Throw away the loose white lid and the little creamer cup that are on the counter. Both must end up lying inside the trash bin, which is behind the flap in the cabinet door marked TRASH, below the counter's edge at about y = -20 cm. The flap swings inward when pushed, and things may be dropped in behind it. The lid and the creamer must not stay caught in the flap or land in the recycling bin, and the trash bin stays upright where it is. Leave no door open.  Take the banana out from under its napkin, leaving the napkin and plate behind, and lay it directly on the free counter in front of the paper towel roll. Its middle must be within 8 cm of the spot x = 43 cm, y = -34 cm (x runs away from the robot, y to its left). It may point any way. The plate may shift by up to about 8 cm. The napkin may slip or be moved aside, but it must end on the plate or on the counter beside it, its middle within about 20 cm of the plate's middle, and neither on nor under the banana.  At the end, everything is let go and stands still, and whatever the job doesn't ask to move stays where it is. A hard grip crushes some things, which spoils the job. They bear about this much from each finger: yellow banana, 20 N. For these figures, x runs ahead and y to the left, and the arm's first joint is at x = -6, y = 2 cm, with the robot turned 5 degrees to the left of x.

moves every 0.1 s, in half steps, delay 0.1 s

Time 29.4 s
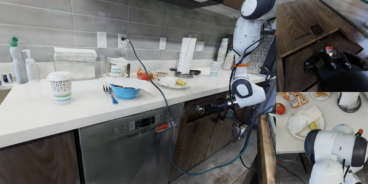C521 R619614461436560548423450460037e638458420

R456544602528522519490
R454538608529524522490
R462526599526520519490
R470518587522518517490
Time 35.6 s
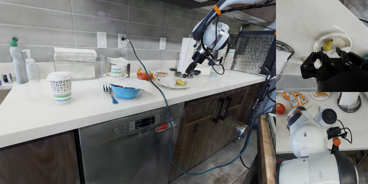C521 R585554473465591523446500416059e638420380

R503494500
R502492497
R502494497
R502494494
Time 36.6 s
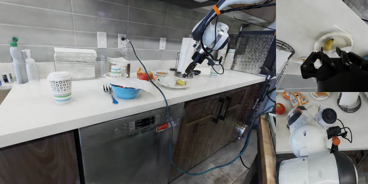C521 R585553474465591523446501416059e638420380

R502502494
R501502496
R500500497
hold
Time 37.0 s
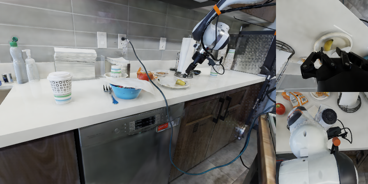C521 R585553473465591523445500416059e638420380

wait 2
R493512502
R488524506
R475546514
R463570523
R450576537501490498500
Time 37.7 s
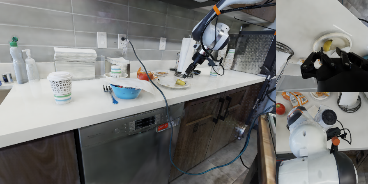C521 R583556472464591522445498416059e637422381

R443574553502482497500
R440560560504470498500
R437548561503460500500
R441536553503456500500
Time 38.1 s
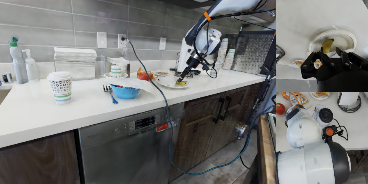C521 R575563475462591518456499410059e631427387

R447530548501454498500
R460526537501462498500
R469524532501470498500
R482522527501480498500
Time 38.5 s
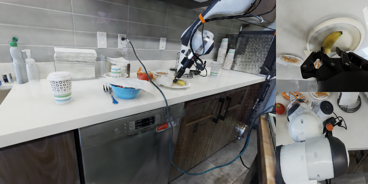C521 R569564479459591511473500404059e629430391

R490522523501488498500
R496520519500492500500
R498520516
R496520515500496500474
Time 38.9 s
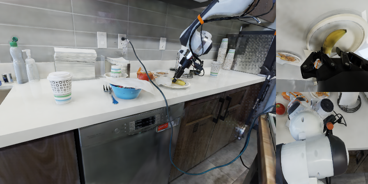C521 R568564479459591510477500403059e629431393

R496518515500496500474
R495518514500498500477
R497514510498498499487
R499500504500500490495
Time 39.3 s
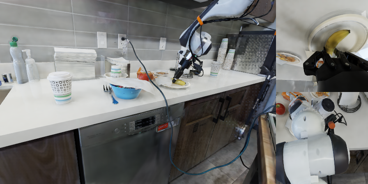C521 R568565481458590509479500402034e629432394

R503490502500500483500
R510466500502502467500
R513442500502504454500
R517420498503506442500
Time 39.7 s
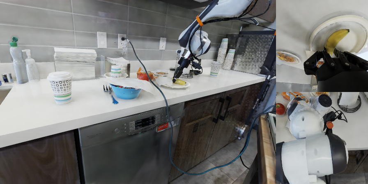C521 R569564482471595508483503402034e626432392

R516402495504508438500
R522398494505510436500
R528400496506510435500
R534408498507510433500
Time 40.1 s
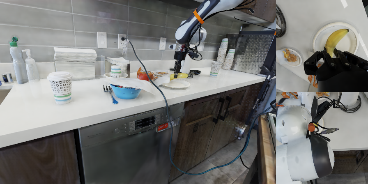C521 R572554481505600509486509401034e620432385

R535416503510508433500
R553424509509508437500e462520484
R570428513511508441500e471516488
R599440514509508462500
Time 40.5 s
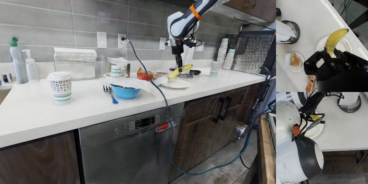C521 R580544481537592511490515402034e616433381

R623446512508508479500
R615454506506506492500
R603460489503506500500
R560468477501502506500
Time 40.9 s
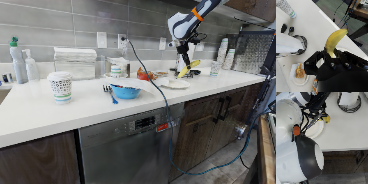C521 R598539486550586512489520403034e617432382

R525476474500500510500
R504482475500498510500
R496484479501498508500
R493486482501498508500
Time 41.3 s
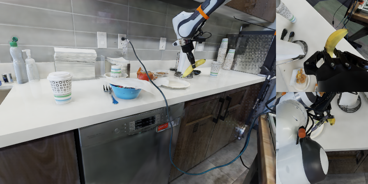C521 R602537485549586511488519403034e620430381

R493486482501498508500
R495486484502498507500
R498488486501500506500
R502492491
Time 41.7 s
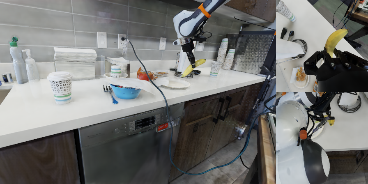C521 R601536483547588512489519402034e621428379

R502496497
hold
R499504504
R498504506
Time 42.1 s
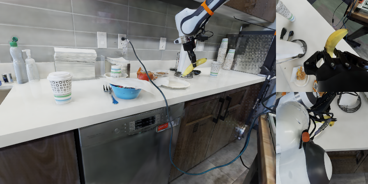C521 R601535482546588511488519402034e623427378

R498504506
R498502506
R498502506
R498502506
R498502506
R498502506
R498500506
R496498505
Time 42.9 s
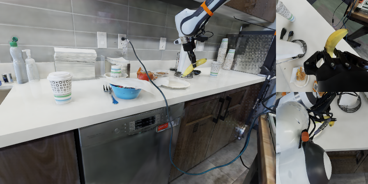C521 R601536482546588512488519403034e622427378

R498498503
hold
hold
hold
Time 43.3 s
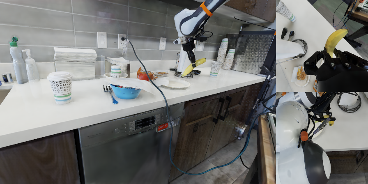C521 R601536483546588512488520403034e622427379

hold
R518506503500502510500
R533514509501504518500
R563528522501506538500
R590540527500508557500
R611544528500508570500
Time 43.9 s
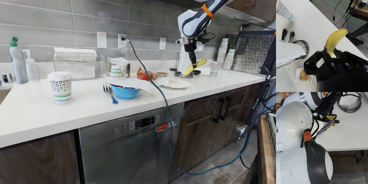C521 R607539488537592513482521404034e626426381

R619540524501508576500
R611534518502506574500
R596530514503506572500
R581530515504504568500
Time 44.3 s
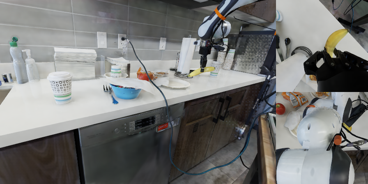C521 R627547495503599511469512406034e637424386

R573532519508504563500
R568542523508504556500
R564556525510504550500
R550572523507502538500
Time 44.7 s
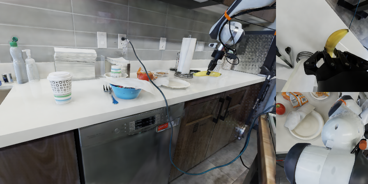C521 R639553498474595514462503408034e645425392

R534582518504500531500
R512570517503496520500
R496556515503496512500
R488536513502496507500
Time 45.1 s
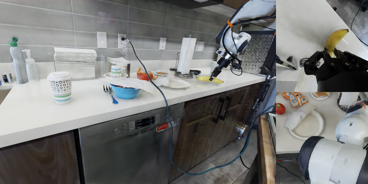C521 R646564500464592515460500408034e648430400

R486518509504496505500
R488512506504496505500
R492512501502496504500
R494512501
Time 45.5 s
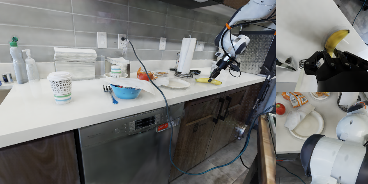C521 R644565501463591516460500408034e648431402

R494510501
R494510501502496504525
R496510499500496503525
R496510499500498503523
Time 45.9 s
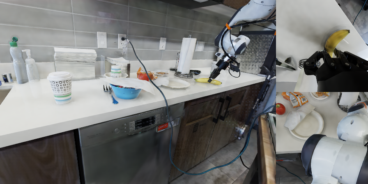C521 R644566501462591516462500408045e648432402

R500504500500500500514
R502476501498500496505
R504452501497500490500
R504414485492502481500
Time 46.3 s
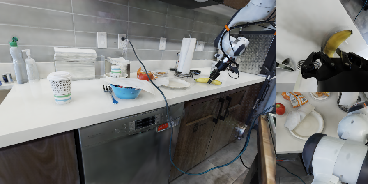C521 R643567502462591515463500407059e648432402

R503380465486504472500
R495366414484510468500
R490366366484516468500
R488380322483520472500
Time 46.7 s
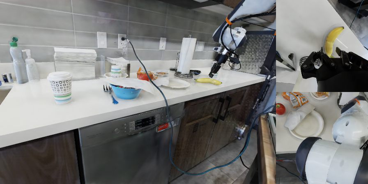C521 R645552499478597510462501408059e649425392

R489392297485522476500
R489398287486522479500
R487400283487522480500
R487412310489520484500
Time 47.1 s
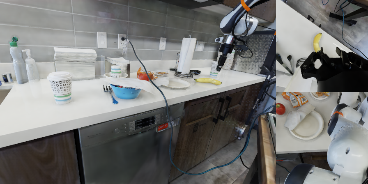C521 R644538475495600503454500411059e658415371

R486426338494516488500
R490454390498512493500
R497478430500508497500
R504494458500506497500
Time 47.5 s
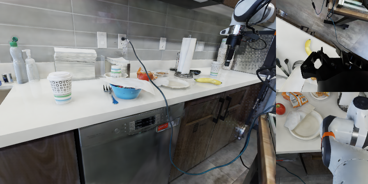C521 R641528458499600500449499414059e670412355

R509504472
R507504478
R506504479
R502502481
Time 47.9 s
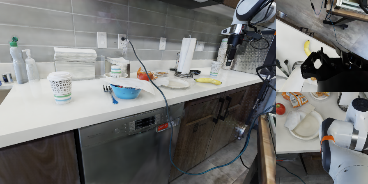C521 R642528456500600499448500414059e672412352

R501498486
R499496492
R498496496
hold
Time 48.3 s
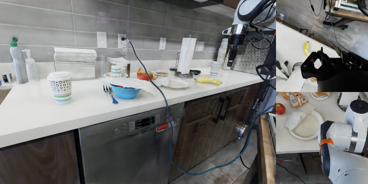C521 R643528454500600500447500415059e673412351

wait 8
R500502503
R502502504
R502502504
hold
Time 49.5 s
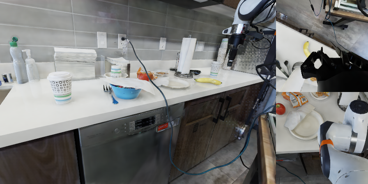C521 R642528454500600500448500415059e673412350

R499500504
R499498504
R499498504
R499498504
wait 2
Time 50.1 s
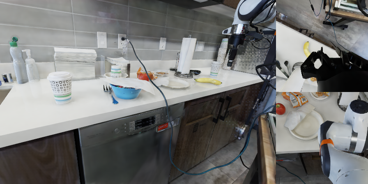C521 R643528455501600500447500415059e673412351

hold
hold
hold
hold
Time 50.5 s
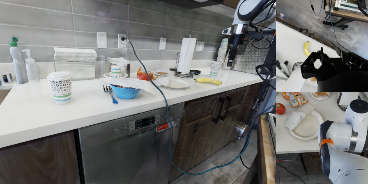C521 R643528455501600500447500415059e673412351

hold
hold
hold
hold
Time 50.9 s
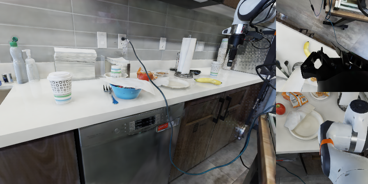C521 R643528455501600500447500415059e673412351

hold
hold
hold
hold
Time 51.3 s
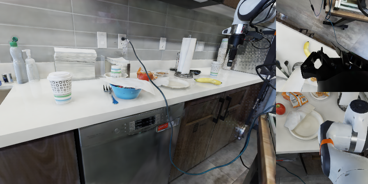C521 R643528455501600500447500415059e673412351

done
